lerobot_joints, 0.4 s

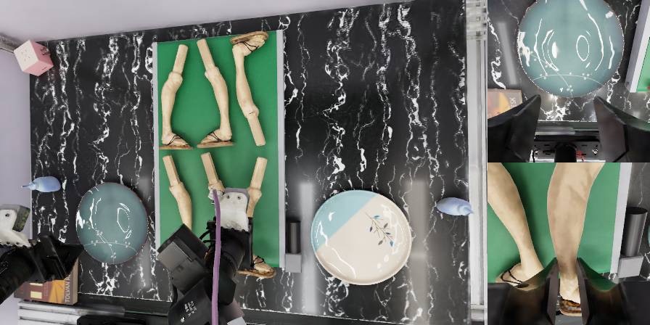R joints 42 109 86 -58 16 45, 287 -71 96, 31 -9 -95, -7 -99 7, 20. L joints -3 77 71 -61 -1 -3, 276 297 180, 40 1 -92, 1 -100 -1, 62. Camera 453 -198 705, -1 20 -98, -1 -98 -20
{"right_j1.pos": 42.4, "right_j2.pos": 108.7, "right_j3.pos": 86.3, "right_j4.pos": -58.2, "right_j5.pos": 16.0, "right_j6.pos": 44.7, "right_grip.pos": 23, "left_j1.pos": -3.2, "left_j2.pos": 77.1, "left_j3.pos": 71.0, "left_j4.pos": -60.6, "left_j5.pos": -1.3, "left_j6.pos": -2.8, "left_grip.pos": 71}

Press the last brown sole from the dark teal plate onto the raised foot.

{"right_j1.pos": 41.4, "right_j2.pos": 111.0, "right_j3.pos": 85.1, "right_j4.pos": -53.6, "right_j5.pos": 15.5, "right_j6.pos": 45.4, "right_grip.pos": 0, "left_j1.pos": -3.2, "left_j2.pos": 77.1, "left_j3.pos": 71.0, "left_j4.pos": -60.6, "left_j5.pos": -1.3, "left_j6.pos": -2.8, "left_grip.pos": 71}
